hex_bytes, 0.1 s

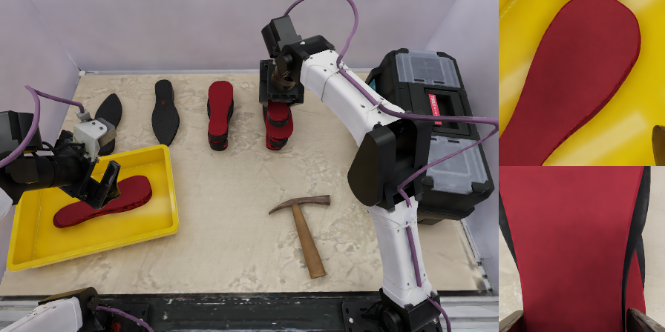R 77 570 517, -3 84 54, 100 4 0, 56. L -329 556 272, 26 81 52, 84 7 -53, 89. Camera 694, 0 87 49, 100 0 0

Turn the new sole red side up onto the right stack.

8008008007FD7FF80FD1178C7AF7FE7A778D8B200A
